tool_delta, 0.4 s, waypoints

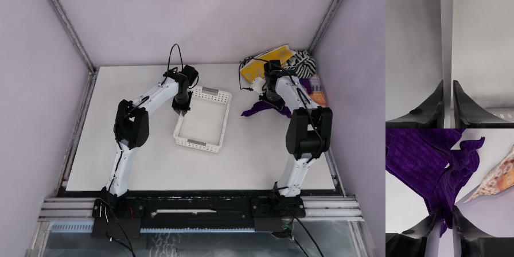R 352 827 583, 24 93 29, 55 -38 74, 9. L -71 884 591, 3 97 24, 98 2 -22, 6. Camera 953, -2 87 50, 100 3 0

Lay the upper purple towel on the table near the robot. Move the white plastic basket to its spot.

R464452492495507487491 L499526510490500493494
